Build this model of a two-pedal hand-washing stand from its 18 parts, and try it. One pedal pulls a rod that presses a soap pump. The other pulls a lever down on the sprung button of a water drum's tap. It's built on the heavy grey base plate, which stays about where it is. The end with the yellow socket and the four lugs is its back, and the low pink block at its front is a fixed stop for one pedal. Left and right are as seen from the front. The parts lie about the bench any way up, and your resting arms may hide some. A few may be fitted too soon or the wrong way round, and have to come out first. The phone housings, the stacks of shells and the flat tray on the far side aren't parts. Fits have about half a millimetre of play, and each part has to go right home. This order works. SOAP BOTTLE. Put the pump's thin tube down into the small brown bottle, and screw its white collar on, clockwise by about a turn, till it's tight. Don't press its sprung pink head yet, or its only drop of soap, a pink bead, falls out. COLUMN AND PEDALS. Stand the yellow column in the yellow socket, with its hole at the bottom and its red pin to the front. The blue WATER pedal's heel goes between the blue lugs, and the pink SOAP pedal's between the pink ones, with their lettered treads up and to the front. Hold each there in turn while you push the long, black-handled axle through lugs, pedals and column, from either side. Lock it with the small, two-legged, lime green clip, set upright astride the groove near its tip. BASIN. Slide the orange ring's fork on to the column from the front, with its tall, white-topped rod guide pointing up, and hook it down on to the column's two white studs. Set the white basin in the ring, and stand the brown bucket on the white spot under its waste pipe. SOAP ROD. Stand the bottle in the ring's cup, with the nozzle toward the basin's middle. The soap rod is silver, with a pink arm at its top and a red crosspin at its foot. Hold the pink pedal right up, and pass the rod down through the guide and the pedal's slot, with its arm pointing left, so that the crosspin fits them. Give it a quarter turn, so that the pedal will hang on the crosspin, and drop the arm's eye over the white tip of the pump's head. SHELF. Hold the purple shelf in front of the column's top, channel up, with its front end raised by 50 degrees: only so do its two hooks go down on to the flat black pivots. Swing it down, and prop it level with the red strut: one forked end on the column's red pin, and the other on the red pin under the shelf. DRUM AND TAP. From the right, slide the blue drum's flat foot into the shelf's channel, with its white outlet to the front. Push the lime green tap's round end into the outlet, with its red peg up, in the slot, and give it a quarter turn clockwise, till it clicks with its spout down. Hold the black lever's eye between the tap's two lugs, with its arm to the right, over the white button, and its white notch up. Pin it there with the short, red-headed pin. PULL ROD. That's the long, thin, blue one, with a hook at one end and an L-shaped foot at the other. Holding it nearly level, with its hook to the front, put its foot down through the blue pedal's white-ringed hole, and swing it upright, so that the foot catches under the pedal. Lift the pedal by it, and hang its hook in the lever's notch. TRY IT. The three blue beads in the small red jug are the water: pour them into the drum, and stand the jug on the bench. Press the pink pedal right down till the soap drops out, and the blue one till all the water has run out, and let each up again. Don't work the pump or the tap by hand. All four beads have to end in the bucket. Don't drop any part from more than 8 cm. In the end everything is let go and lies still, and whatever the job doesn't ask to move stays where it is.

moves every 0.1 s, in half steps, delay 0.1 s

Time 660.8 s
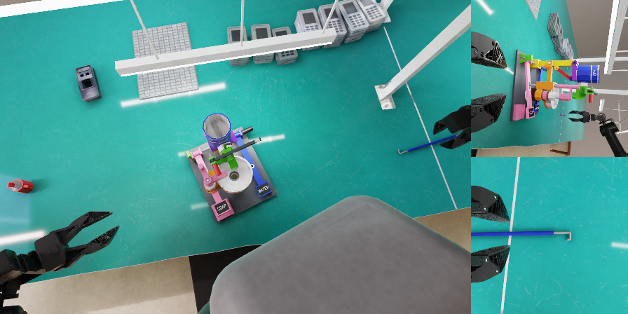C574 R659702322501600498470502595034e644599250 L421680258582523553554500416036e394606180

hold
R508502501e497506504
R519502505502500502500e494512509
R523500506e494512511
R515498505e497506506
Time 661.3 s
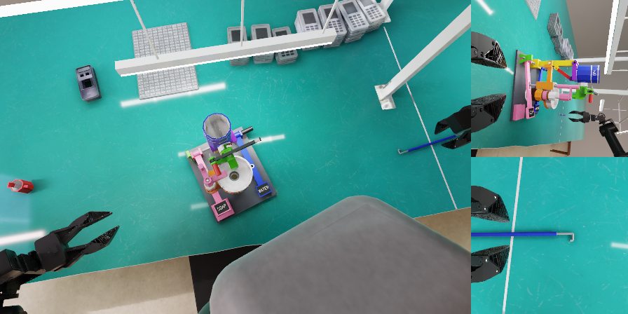C574 R661702322500600498469502595034e644600251 L421680258582523553554500416036e394606180

hold
hold
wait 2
R500512500
R500524500
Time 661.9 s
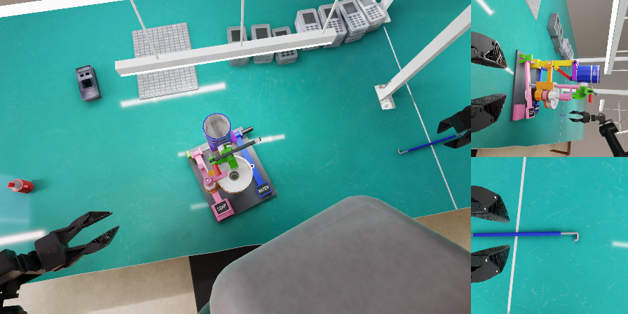C574 R663702322501600499470502595034e643601251 L421680258582523553554500416036e394606180

R498530502
R498530502
R498522502
R500522500
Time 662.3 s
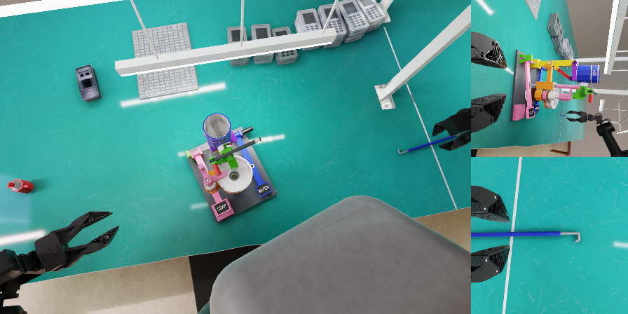C574 R662708322500600498470502595034e641606253 L421680258582523553554500416036e394606180

R502526500
R500528500
R498524502
R500518502
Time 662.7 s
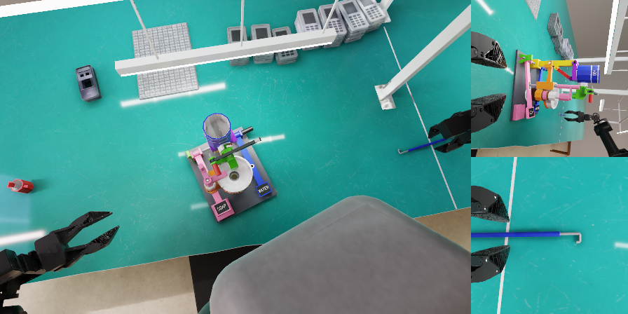C574 R662713322500600498470502595034e639609255 L421680258582523553554500416036e394606180

R500518502
R500510502500500500467
R498502500500500502467
R500498500502500500477
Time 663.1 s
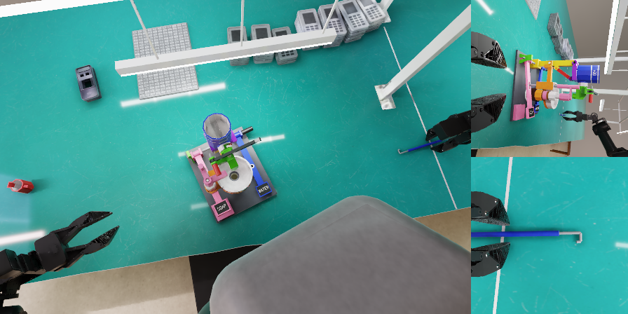C574 R662716322500600498470502595016e638611256 L421680258582523553554500416036e394606180

R502500500500502500494
R500500500500500500494
R500500502500500500494
R500488500
